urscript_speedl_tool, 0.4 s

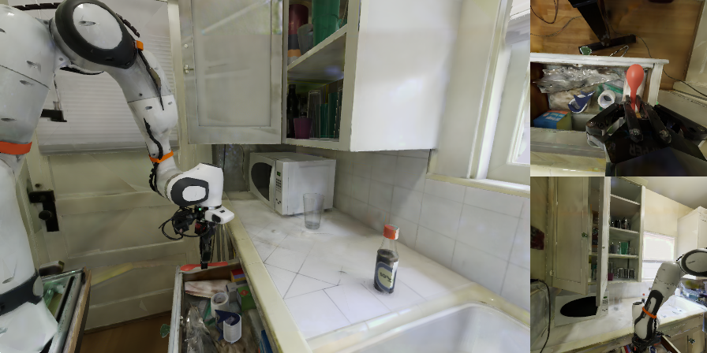R -211 442 669, -11 99 -5, -34 1 94, 19. Camera 390, 0 20 98, 100 0 0

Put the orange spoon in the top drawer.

speedl(in_tool([-0.020, -0.001, 0.091, 0.00, 0.00, 0.01]), a=5)
rq_move(254)
